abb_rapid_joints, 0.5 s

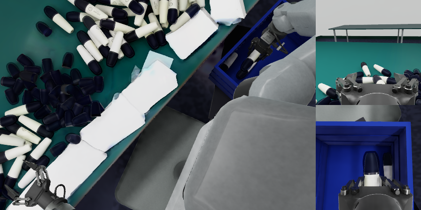R joints 46 -32 -139 73 -8 24 -28, -44 -564 -123, 3 22 -98, 95 -30 -4, 35. L joints 75 -76 -31 -117 -9 28 4, 530 211 217, 95 -15 -27, -16 -99 -1, 89. Camera 154 -13 1210, 7 -15 -99, -91 -41 0
T_ROB_R: MoveAbsJ [46.2,-32.0,-138.8,73.0,-8.3,23.9,-27.8], vmax, fine, tool0;
T_ROB_R: g_MoveTo 34.5;
T_ROB_L: MoveAbsJ [74.6,-75.8,-31.2,-117.0,-9.3,28.4,4.3], vmax, fine, tool0;
T_ROB_L: g_MoveTo 89.4;

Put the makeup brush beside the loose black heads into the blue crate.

T_ROB_R: MoveAbsJ [44.7,-32.0,-137.7,74.2,-8.3,23.3,-27.7], vmax, fine, tool0;
T_ROB_R: g_MoveTo 79.9;
